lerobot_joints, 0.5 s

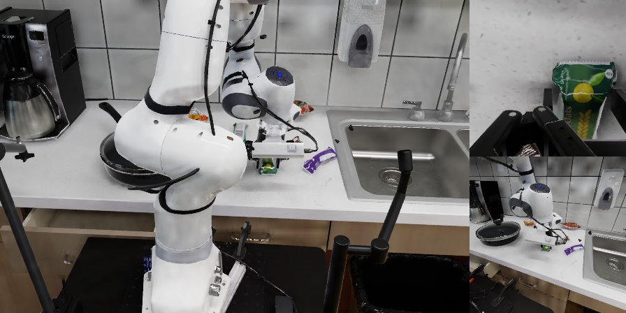R joints -25 19 11 -143 74 176 -97, 459 -168 205, 32 4 -95, -11 99 0, 55. Camera -715 -143 950, 85 5 -52, 7 -100 1
{"j1.pos": -24.9, "j2.pos": 18.7, "j3.pos": 10.9, "j4.pos": -142.8, "j5.pos": 73.7, "j6.pos": 176.2, "j7.pos": -96.8, "grip.pos": 63}

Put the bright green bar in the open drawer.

{"j1.pos": -19.5, "j2.pos": 9.1, "j3.pos": 3.4, "j4.pos": -148.1, "j5.pos": 53.2, "j6.pos": 171.4, "j7.pos": -76.8, "grip.pos": 2}
